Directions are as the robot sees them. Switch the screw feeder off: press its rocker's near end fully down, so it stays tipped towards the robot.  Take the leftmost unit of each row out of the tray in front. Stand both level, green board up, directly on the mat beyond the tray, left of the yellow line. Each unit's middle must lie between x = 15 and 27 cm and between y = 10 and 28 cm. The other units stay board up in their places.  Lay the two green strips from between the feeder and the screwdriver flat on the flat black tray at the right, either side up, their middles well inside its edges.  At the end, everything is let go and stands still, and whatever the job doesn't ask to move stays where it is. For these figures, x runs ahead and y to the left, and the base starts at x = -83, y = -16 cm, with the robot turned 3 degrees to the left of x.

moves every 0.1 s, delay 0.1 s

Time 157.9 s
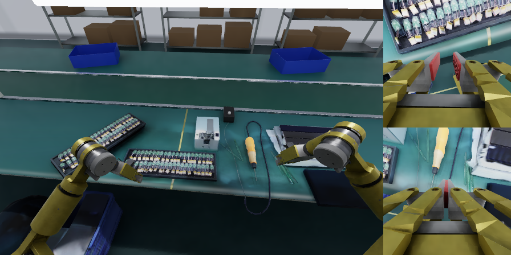C543 R588662365496591542599500510000e626628279 L436681359514594530593498462026e395637274 E500543

B519505503
B518505503
B518505503
B518505503
B519505502
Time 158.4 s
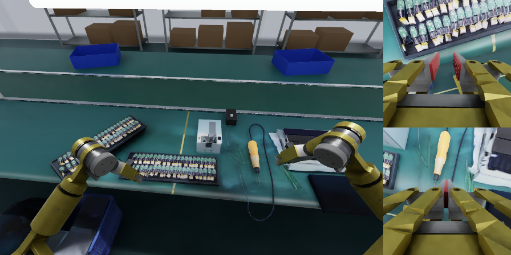C545 R592661358496591542600500509000e629627271 L440681353514594530592498461026e398636269 E500543

B519505502
B519505502
B519505503
B519505503
B519505503
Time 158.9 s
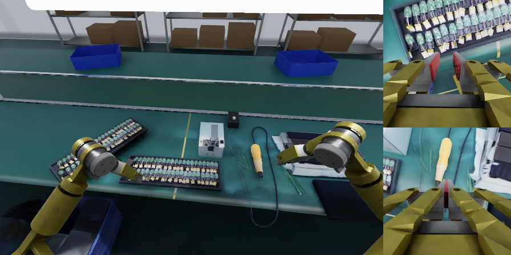C543 R593660362496591542600500509000e630626276 L441679358515594530592498461026e399635274 E500543

B519505503
B519505503
B519505502
B519505502
B519505502
